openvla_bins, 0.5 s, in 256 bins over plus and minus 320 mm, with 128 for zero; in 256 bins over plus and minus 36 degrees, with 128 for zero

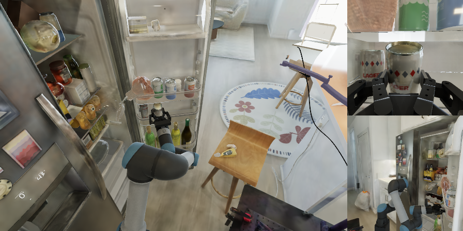R -101 -33 1187, -25 -80 54, 97 -18 19, 52. Camera 1797, 0 -72 -69

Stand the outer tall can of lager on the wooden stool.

138 133 119 211 139 158 34
